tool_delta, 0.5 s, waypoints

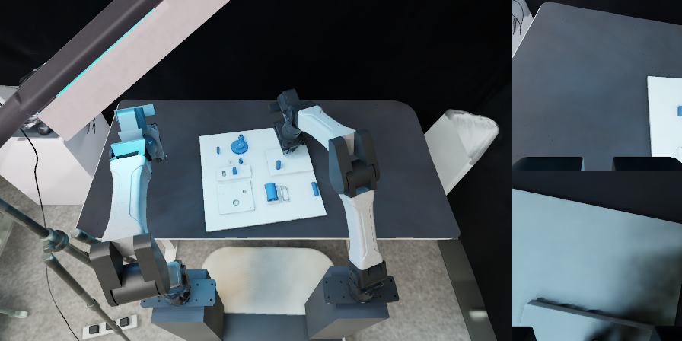R 113 878 656, -13 93 36, 94 0 35, 29. L -286 721 518, -16 70 69, 97 0 23, 0. Camera 917, 0 84 55, 100 0 0

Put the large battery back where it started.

R525499459501505499545 L500500500500500500500
